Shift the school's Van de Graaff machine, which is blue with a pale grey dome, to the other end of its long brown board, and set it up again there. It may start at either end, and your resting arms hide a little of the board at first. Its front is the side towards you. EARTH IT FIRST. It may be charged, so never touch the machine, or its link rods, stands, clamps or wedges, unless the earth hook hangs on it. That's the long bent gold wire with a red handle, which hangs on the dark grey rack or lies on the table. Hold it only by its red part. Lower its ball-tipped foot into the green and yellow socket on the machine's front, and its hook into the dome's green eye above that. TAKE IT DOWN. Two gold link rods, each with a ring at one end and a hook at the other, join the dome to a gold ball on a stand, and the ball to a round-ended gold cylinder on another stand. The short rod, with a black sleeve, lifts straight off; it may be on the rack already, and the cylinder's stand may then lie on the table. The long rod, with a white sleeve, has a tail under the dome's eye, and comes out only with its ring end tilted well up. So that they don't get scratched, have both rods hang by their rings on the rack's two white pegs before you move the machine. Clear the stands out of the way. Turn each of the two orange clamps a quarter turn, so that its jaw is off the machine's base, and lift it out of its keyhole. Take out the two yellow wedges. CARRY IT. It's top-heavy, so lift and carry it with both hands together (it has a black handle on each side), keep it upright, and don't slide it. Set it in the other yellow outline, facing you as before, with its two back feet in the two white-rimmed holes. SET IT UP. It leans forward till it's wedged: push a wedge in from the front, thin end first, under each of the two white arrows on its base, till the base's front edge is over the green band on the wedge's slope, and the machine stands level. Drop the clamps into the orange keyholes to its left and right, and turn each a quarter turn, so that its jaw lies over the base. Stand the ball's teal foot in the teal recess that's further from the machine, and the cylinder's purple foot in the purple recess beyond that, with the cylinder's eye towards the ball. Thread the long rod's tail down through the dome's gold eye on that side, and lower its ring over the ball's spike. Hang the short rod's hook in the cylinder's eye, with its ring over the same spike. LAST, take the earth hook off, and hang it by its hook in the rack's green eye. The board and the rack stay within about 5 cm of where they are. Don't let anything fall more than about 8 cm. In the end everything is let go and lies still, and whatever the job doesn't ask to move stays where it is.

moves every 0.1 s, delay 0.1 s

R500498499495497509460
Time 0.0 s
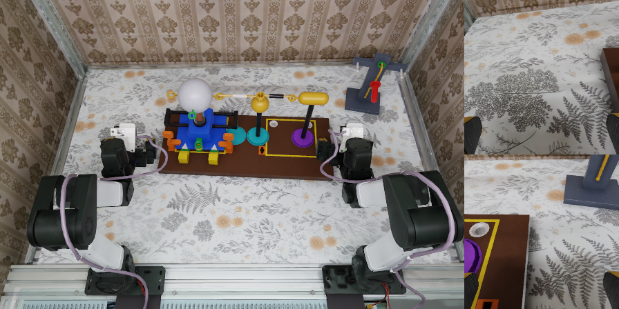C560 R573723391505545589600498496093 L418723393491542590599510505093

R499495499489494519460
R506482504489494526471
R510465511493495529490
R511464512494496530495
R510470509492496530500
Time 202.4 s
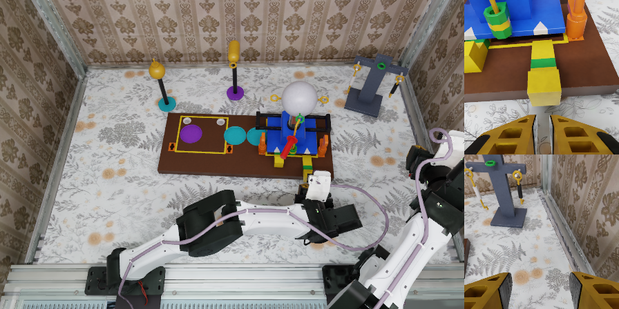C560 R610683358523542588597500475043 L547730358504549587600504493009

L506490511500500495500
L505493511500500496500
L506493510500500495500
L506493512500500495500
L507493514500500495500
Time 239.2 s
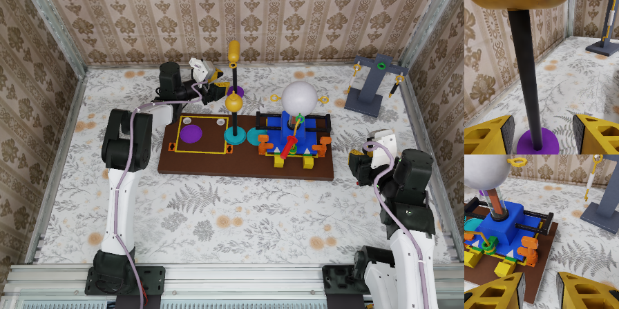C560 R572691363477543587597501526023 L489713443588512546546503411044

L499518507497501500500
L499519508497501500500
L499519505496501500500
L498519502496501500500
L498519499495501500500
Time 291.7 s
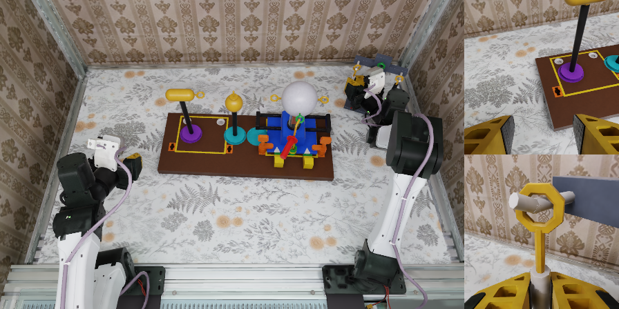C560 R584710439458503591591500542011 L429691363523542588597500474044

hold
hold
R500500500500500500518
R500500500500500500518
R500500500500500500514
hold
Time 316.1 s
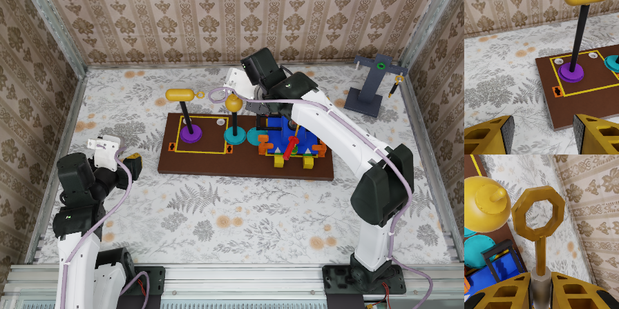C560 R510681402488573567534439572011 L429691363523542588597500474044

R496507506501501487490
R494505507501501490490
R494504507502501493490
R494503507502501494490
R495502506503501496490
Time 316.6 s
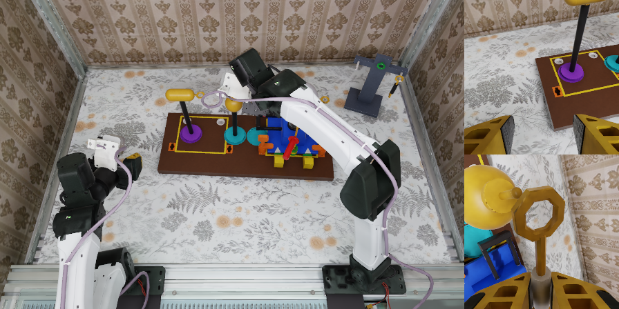C560 R510683402496575566526437573011 L429691363523542588597500474044

R494502506503501497490
R494502506503501497490
R494502506503501497490
R495501506503501498490
R496500505
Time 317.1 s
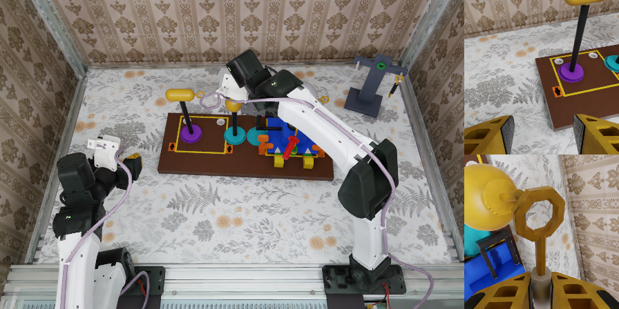C560 R509684402499574567525435572011 L429691363523542588597500474044

R496499503
R495499503
R495499502
R496499502
R496499502
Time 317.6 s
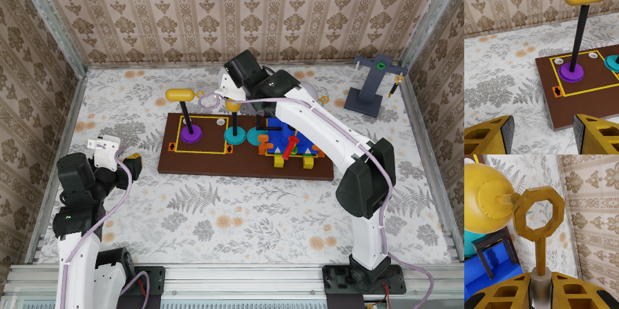C560 R509684403500573568524434571011 L429691363523542588597500474044

R497499501
R497500501
hold
hold
hold
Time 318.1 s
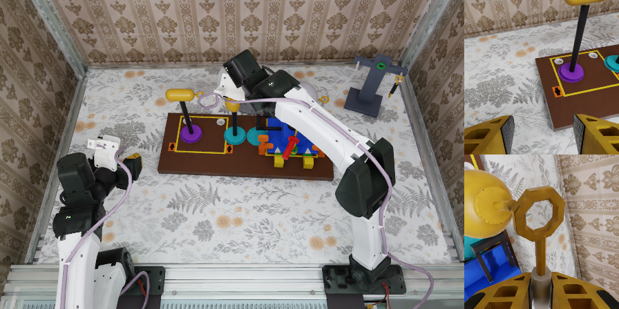C560 R509683404500573569525434571011 L429691363523542588597500474044

hold
R502503498498500496490
R504505497498500492490
R506506496497500489490
R507507495497500486490
R508508495497500483490
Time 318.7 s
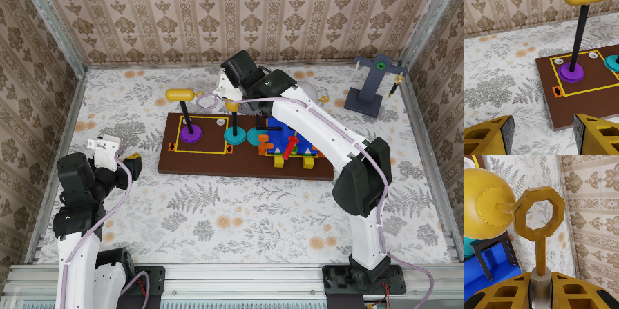C560 R508684404503573568522433571011 L429691363523542588597500474044

R508508496497500482490
R508508496497500482490
R505507497498500485490
R503506498498500489490
R503505498499500492490
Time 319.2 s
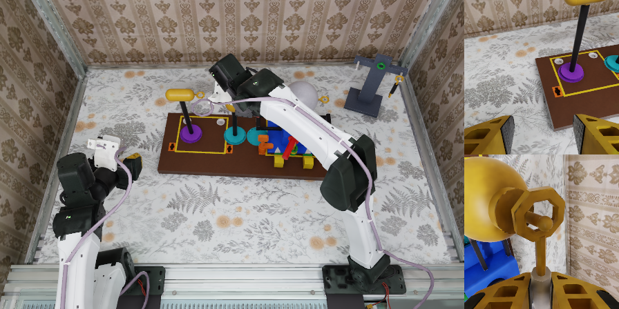C560 R508687404514573567511432572011 L429691363523542588597500474044

R503504498499500494490
R503503497499500496490
R503502497499500496490
R503503497498500496490
R503502497499500496490
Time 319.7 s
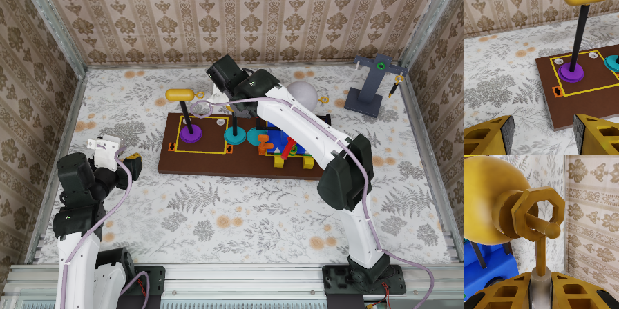C560 R508687404516572567509431572011 L429691363523542588597500474044

R503502497499500497490
R503502498499500497490
R504502498
R504502498
R504501499
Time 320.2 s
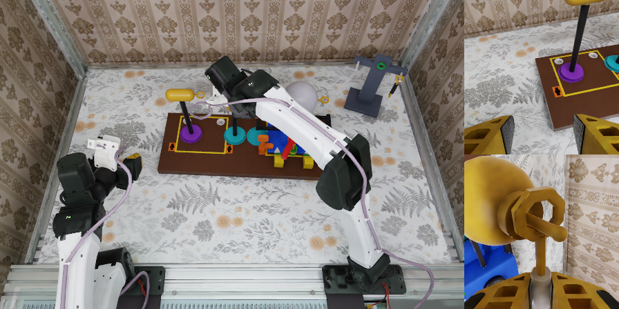C560 R508687404517572567508431572011 L429691363523542588597500474044

R504501499
R504501499
R503501500
R502501500
hold
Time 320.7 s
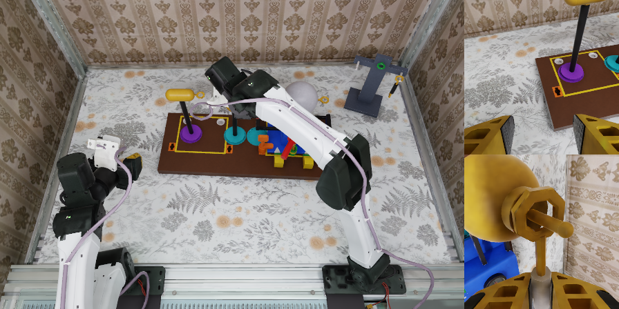C560 R508688403518572567507432573011 L429691363523542588597500474044

hold
R501500500500500500518 L494495513507486500500
R501500500500500500518 L488490526514472499500
R501500500500500500514 L498494532517468497500
L501495533518467495500
R503491491499501500500 L506500533517468494500
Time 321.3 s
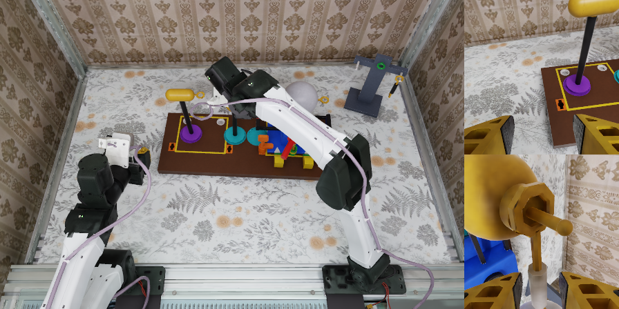C560 R509687403518572567507431572027 L434692368513535593599502486044

R505481481 L509505532515469493500
R503472475 L512505529515471493500
R498463472501501504500 L512503527515473493500
R499452471504502509500 L511504525514473494500
R503448471506502513500 L513502525514474494500
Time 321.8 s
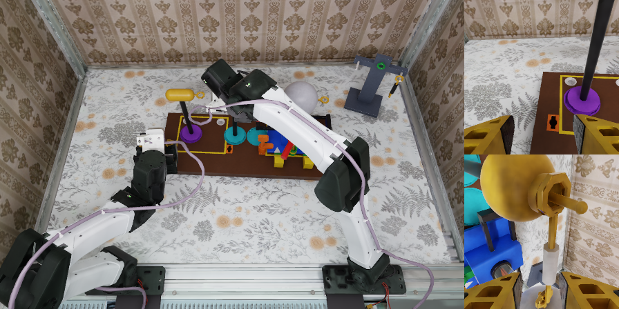C560 R508685398520574565504433574027 L445705379490531594599504510044

R522444473508503518500 L516502527514473495500
R537439476511504524500 L518504526514473496500
R548443479512504528500 L522512527512474498500
R550446488514504533500 L526519528510475500500
R546458499515504535500 L526520526509479500500
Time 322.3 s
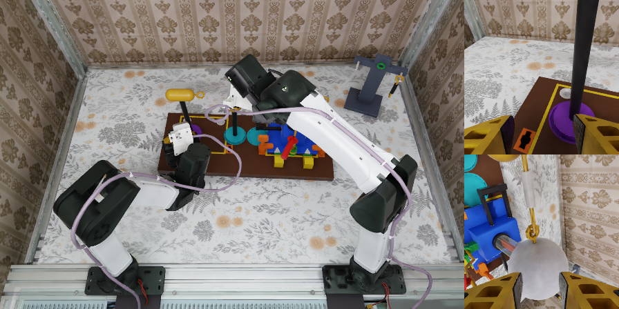C560 R521668387512571570517429569027 L456713391466523591594503534044

R539469506516502536500 L523519522507482500500
R534482514517500535500 L510512509505487501500
R531489520519498535500 L500508501502490502500
R530494524520498534500 L493507494500493504500
R528494527522497533500 L494508494499495505500
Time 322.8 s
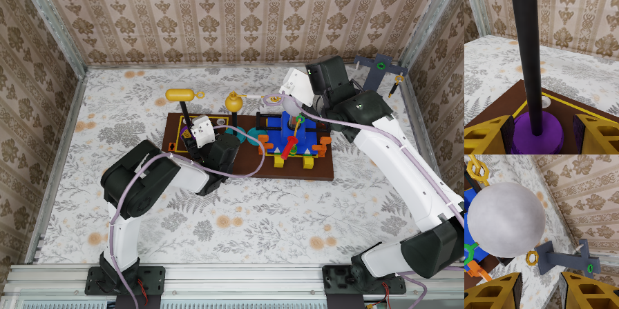C560 R547668389501565576549433556027 L465717400455517587588496547044

R527493529523497532500 L496508495498496505500
R528491529525497532500 L497508496498496504500
R530492530525498532500 L498508496498497504500
R531494530525498531500 L499506498498498503500
R532491530525498530500 L499503498
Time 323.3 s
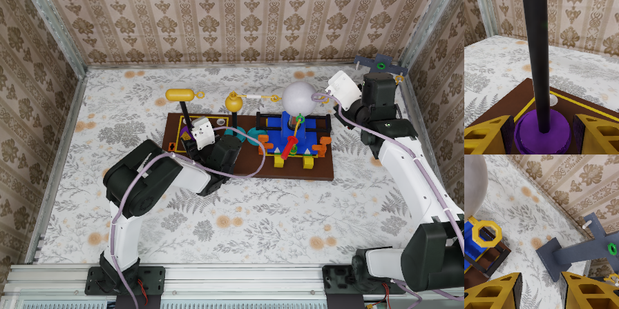C560 R569682397493555583573446542027 L464719398451517586587499550044

R533492531525498529500
R535496530524498528500
R536498528524498527500
R537498526524498527500
R538498525523499526500
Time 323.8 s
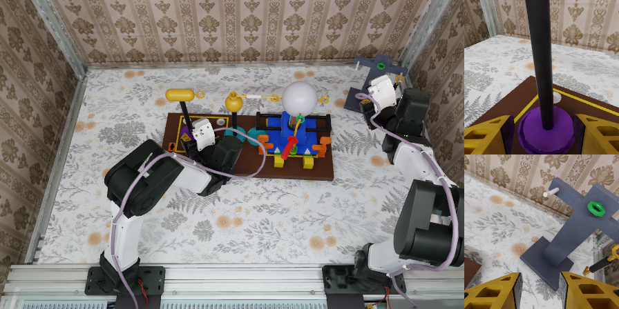C560 R593696408490539592593471522027 L463719398450517585586501551044

R540500524522500524500
R542502524520500522500
R537505520517500519500
R533503518515500515500
R517483515516497508500
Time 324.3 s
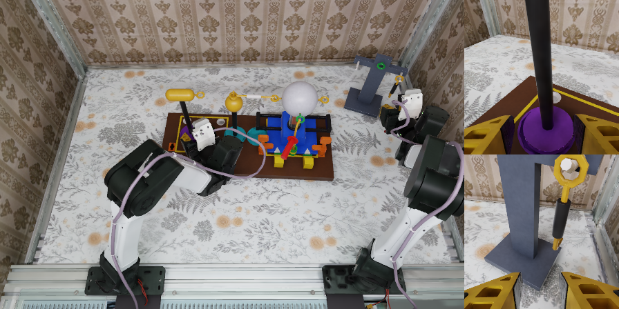C560 R612713414493532595600497509027 L463719398450517585586501551044

R504470512515495503500
R496463509514493500500
R495466508513493499500
R495469507512494499500
R495471506511494499500
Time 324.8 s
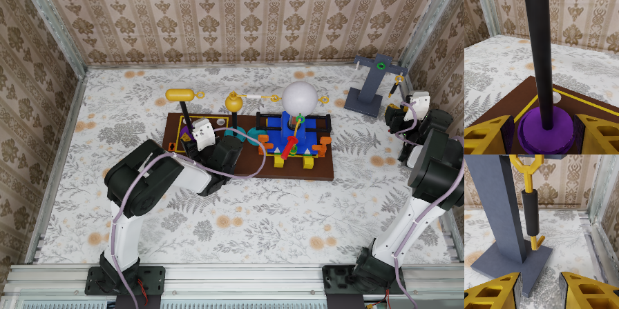C560 R615714416493527596600503507027 L463719398450517585586501551044

R496475505509495499500
R498481503507496499500
R499488500504498499500
R500494499
R500497499
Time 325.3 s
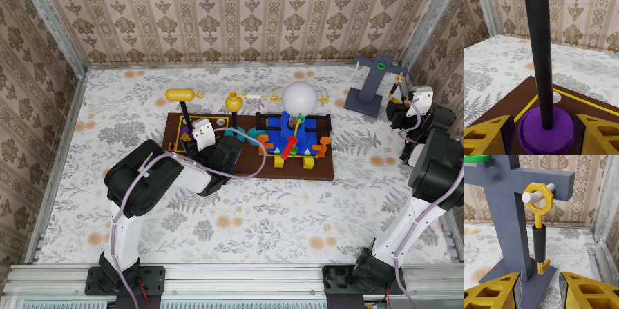C560 R614708418488518598599501512027 L463719398450517585586501551044

hold
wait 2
R500500508499502500500 L497500509501502499500
R500501515498503500500 L495501516
R501503520497503500500 L494502520501503499500
R500510518495504501500 L493504520
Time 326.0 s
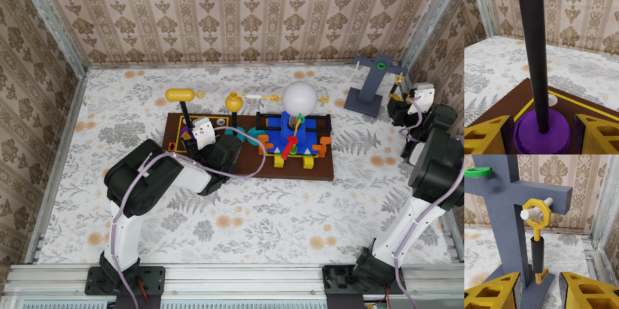C560 R615704420488515598599499512027 L464719400451516586587500549044

R498521515492503503500 L493506517
R498529512491503504500 L494507514
R498530512491503504500 L494507512499501501500
R498530512492503503500 L493507511
R497528512492502503500 L493507511
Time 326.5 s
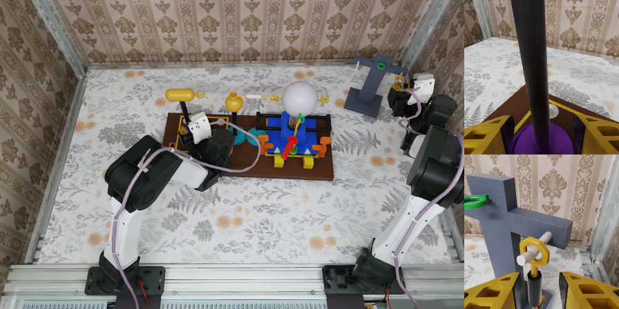C560 R615701425489514598599498512027 L461719405452517586587500549044

R497527512493502503500 L492507510499499500500
R498527510493502503500 L494507509
R499527507493502503500 L496507507
R499527505493502503500 L496509504
R499526504493503503500 L496510503
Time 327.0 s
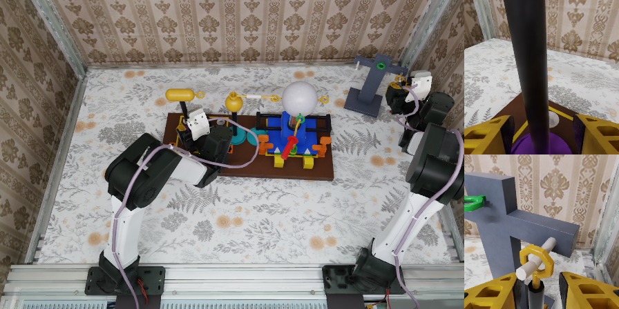C560 R614702427488514598599498513027 L460719407451516586587499550044

R499525504493503503500 L496510503
R499525504493503503500 L496509503
R499523503493502503500 L496508502
R500515502495501502500 L498504501
R501506501 L500501501
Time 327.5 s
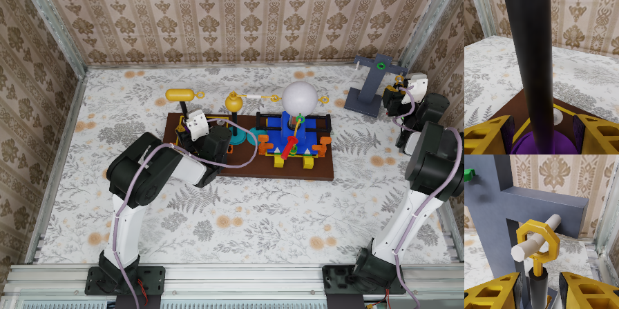C560 R614708428489519598599501511027 L459721407451518585587500550044

hold
hold
R499500500500500500472 L500499500501500500460
R499499500500500500472 L500499500501500500460
R500499500500500500490 L500499500501500501478
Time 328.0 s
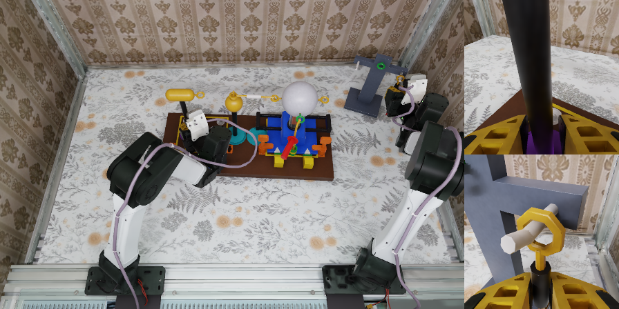C560 R614708428490520597599501510011 L459722407451517585587500550019

R500499500501500500490 L500498499501500500487
R500499500501500500490 L500498499501500500487
L500499499501500499487
hold
hold
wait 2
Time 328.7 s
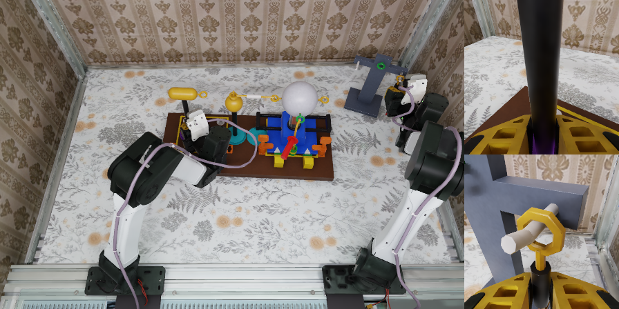C560 R614708428490520597599502510011 L459722407451517586587501549015

R506491498502509499490
R513482497504518498490
R514483496504524499490
R514483493504527499490
R512484491503527499490
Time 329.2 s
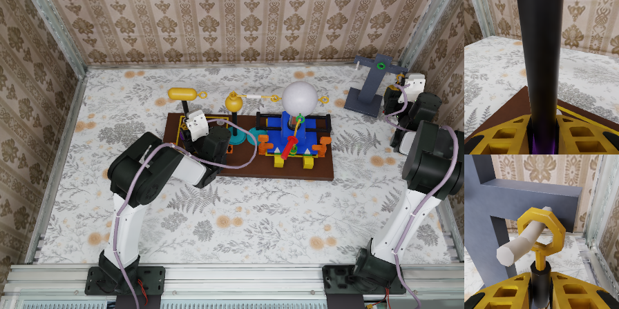C560 R615708429502520598600501497011 L459722407451517586587501549015

R510484490503526499490
R505492493502519500490 L499500500
R500501496500513500490
R500501495500507500490
R501500495500505500490
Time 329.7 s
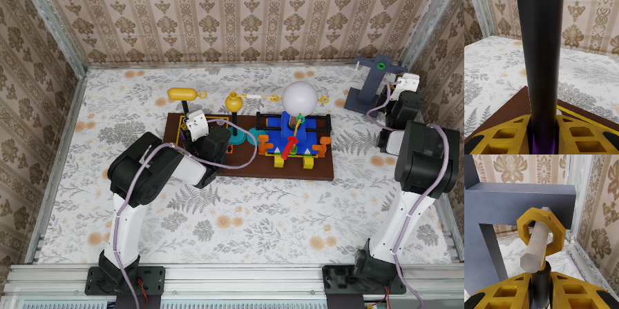C560 R615708429524520595597501475011 L459722407451517586587501549015

R501500495
R500500495
R500500495
R500500495
R499500495
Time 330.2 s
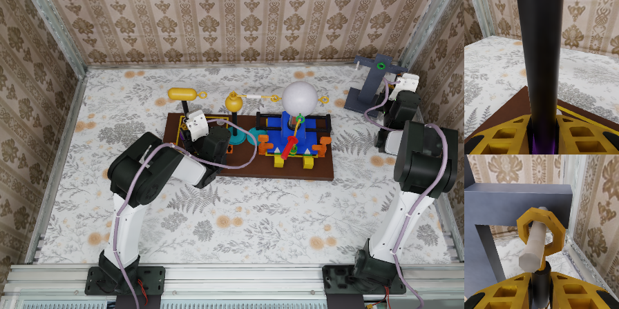C560 R615708429527520594596501473011 L459722407451517586587500549015

R499500496
R499500497
R500500497
R500500498
hold
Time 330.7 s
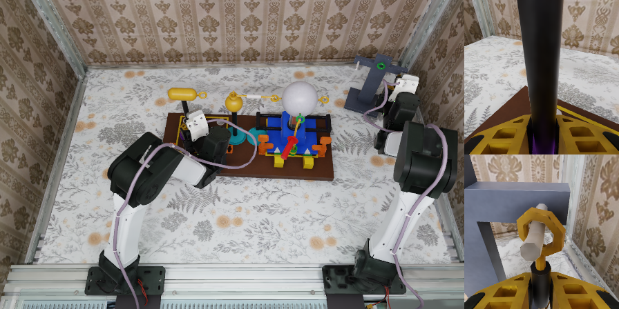C560 R615708428527519594596500472011 L459722407451517586587500549015

hold
hold
R500500500499499500518 L500500500500500501527
R500500500500499500518 L500500500500500500527
R500500500500500500514 L500500500500500501521
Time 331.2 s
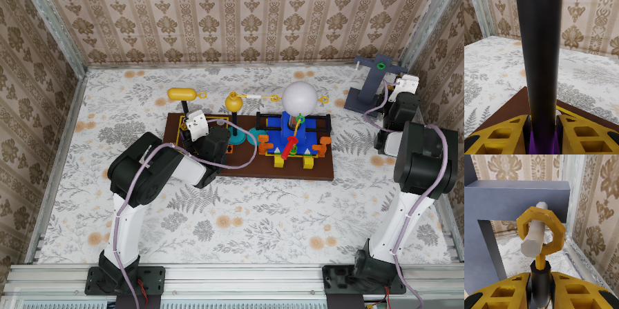C560 R615709428527521594596500472020 L459721407451516586587499549030

R501497501 L500503499
R501495501 L499503499498500502500
R501495501 L499504499497500502500
R500495502 L499504499497500502500
R500495502 L499504499497500502500
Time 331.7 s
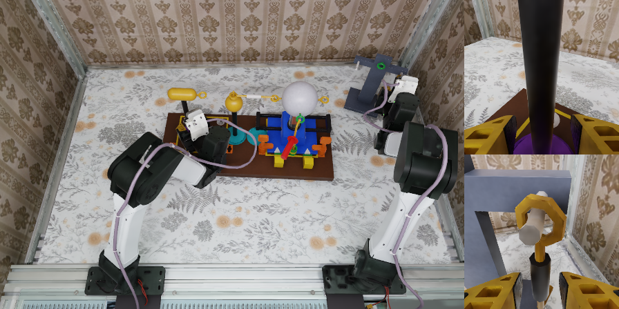C560 R615710428527522594596500472027 L459721408452516586587498549040

R494493504503491499500 L500499493498499502500
R489492506503483498500 L502494488499498501500
R487492506503477498500 L503492484
R490493504503476498500 L506490482
R493493503503476497500 L507486482502499498500
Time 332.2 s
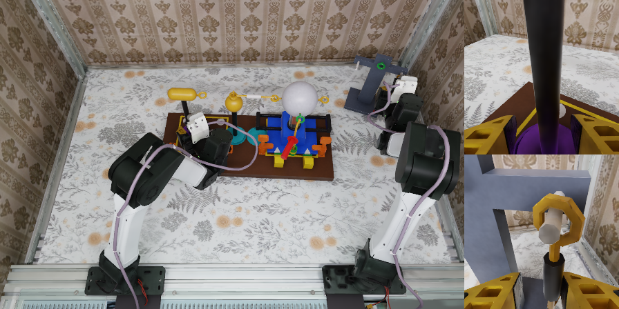C560 R613710428516522596599502483027 L459723405450518585586503550040

R492494504503475497500 L506484483503499497500
R491495506503480497500 L503485488503498497500
R492499505502482498500 L503487489503498498500
R493506504500484499500 L503488490502498498500
R496509504499485499500 L504487489502499498500
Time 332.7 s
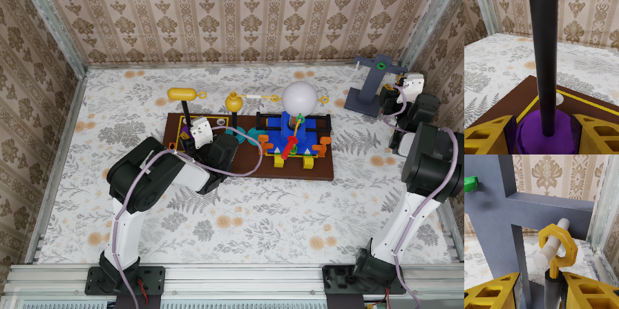C560 R612705428496517598600501504027 L462722400450518585586503550040

R499512503498489499500 L503486491503499498500
R501517503497491499500 L503487492503499498500
R503519503496493500500 L504489493
R507519503496495500500 L505491493502500498500
R507518502496496500500 L504490494
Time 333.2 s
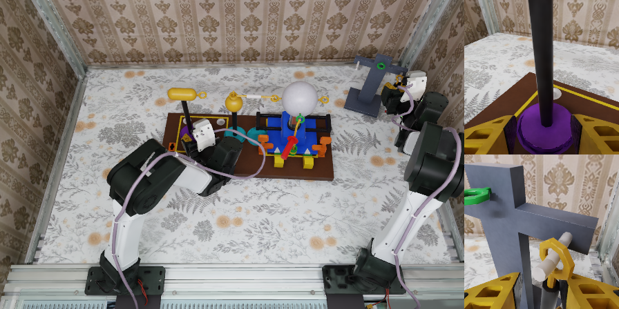C560 R612704428487515598599500513027 L464722398450518585587503550040

R504518502497496500500 L502490496
R502518503497496500500 L501489497
R501517503497497501500 L501489497
R502515503497497500500 L501489497
R502514503497497500500 L501488497
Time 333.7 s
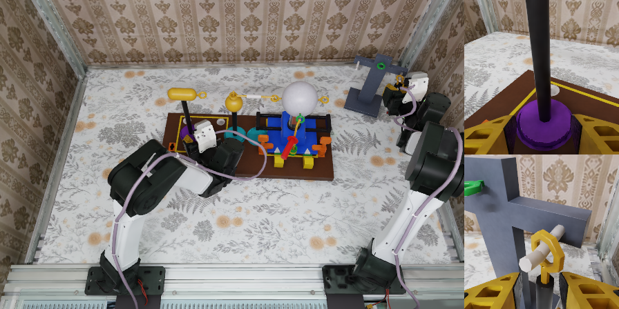C560 R613705428486516598599500514027 L464722398451518585587503550040

R502513502497498500500 L500489498
R501510501 L499492499
R500505500 L499497499
R500501501
L500502499
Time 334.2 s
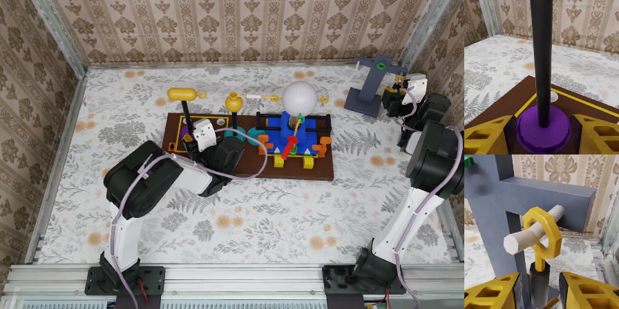C560 R613708428484518597599500516027 L465719397451517585586500550040

hold
hold
hold
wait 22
R500500500500500500472 L499499491493505501500
R500500500500500500472 L498498481487509502500
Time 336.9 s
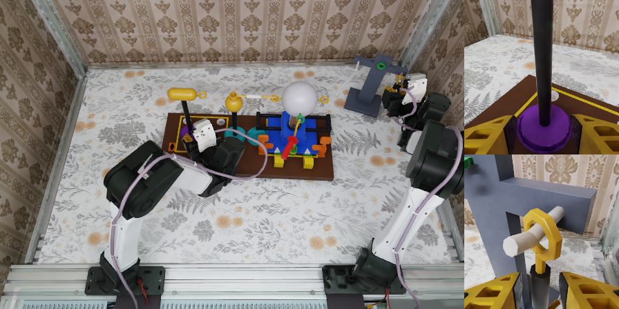C560 R613708429484518597599500516019 L464719397451517585587501550040

R500500500500500500490 L485491481481516501500
R500501499500500500490 L474482489477521498500
R499501499500500500490 L464481490476524497500
L458483489476525497500
R497492495501500500490 L465489479478529497500
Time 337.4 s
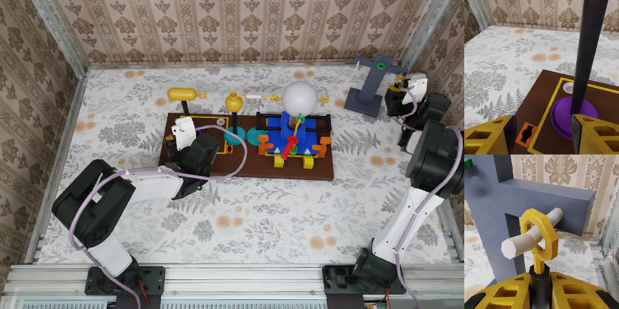C560 R613708429484518597599500516010 L453711390465535587593507535040

R495484490502500499490 L472492473479532497500
R493483485 L480491466483534497500
R491481481 L485488462486536496500
R490480478 L492485458492535495500
R490480477502500500490 L496483457497534495500
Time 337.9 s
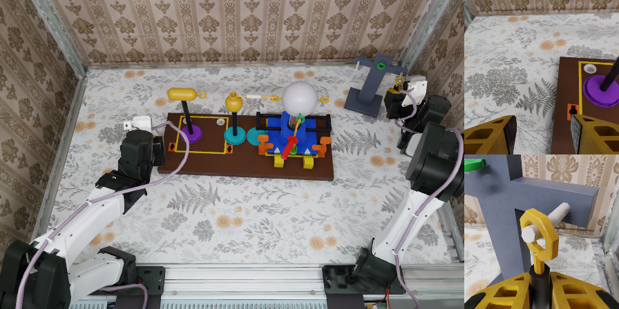C560 R612708426484519597599501516010 L434701379491550586600504508040

R486478472500501504490 L502483459502533495500
R483473468498502507490 L506483463506531496500
R473467460496503513490 L507486472507525498500
R465464454494505517490 L507487480508520499500
R459467450493505520490 L510491489505516499500
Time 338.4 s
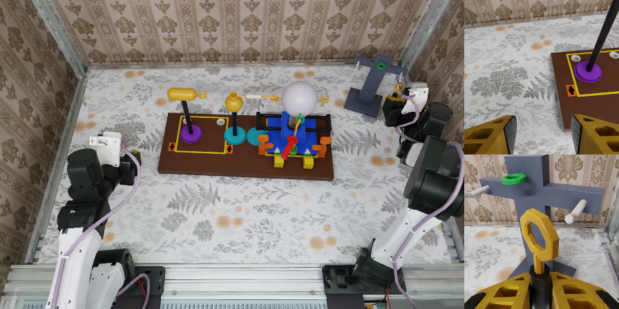C560 R607702414485522596599509514010 L426694365512545588599501486040

R455471450491505521490 L512493495504513499500
R455475451490507523490 L513494499503511499500
R457478451488509525490 L510492500504508499500
R457475457489510526490 L507492501504506500500
R458473462490511528490 L506491501504505500500
